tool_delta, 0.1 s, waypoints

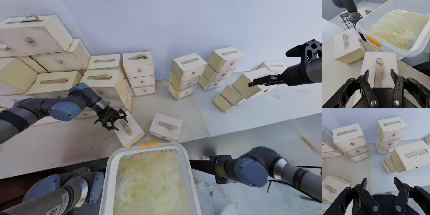R 489 326 324, -3 87 48, 100 0 7, 88. L -245 593 194, 46 82 -33, -68 9 -73, 72. Camera 765, 2 87 50, 100 -2 0

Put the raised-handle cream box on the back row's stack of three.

L487497516497503508474
